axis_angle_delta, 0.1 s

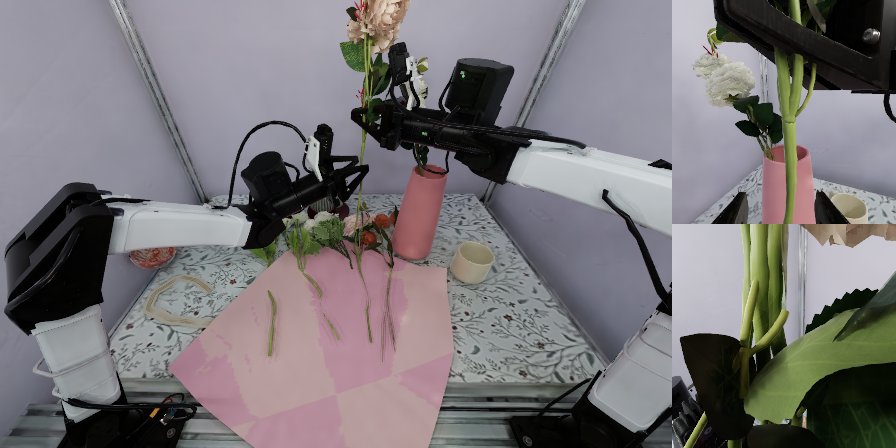R 387 -24 440, 42 90 5, 91 -42 -3, 8. L 381 -27 340, 44 -87 23, -89 -46 -5, 40. Camera -91 8 579, 77 2 -64, 2 -100 -1

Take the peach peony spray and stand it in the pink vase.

right position: -1.7 -3.9 4.6; rotation: 0.23 -0.44 -0.87 6.4; gripper: 0.0
left position: -1.1 2.2 0.6; rotation: -0.32 -0.94 -0.12 1.3; gripper: 4.0
